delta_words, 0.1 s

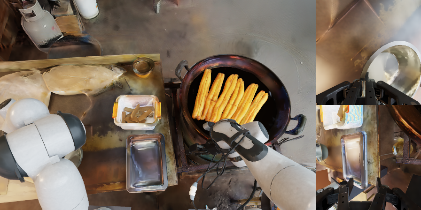R 161 976 239, -62 79 -4, 78 62 4, 56. L -531 1072 293, 27 93 -25, 75 -37 -55, 5. Camera 1148, 0 89 45, 100 0 0

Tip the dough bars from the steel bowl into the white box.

R right 0 close 1 L right 1 down 21 away 5 tipaway 1 ccw 1 tipright 2 close 5
